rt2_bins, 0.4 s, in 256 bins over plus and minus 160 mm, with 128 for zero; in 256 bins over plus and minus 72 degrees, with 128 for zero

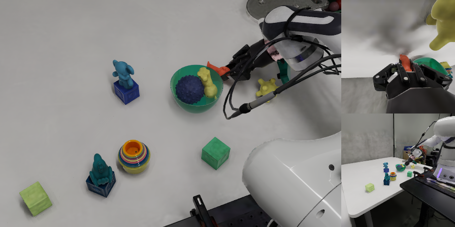R 615 -193 31, 30 65 -70, -85 52 12, 30. Camera -180 300 1135, 53 -21 -82, -37 -93 0

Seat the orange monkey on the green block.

0 119 102 188 124 140 125 254
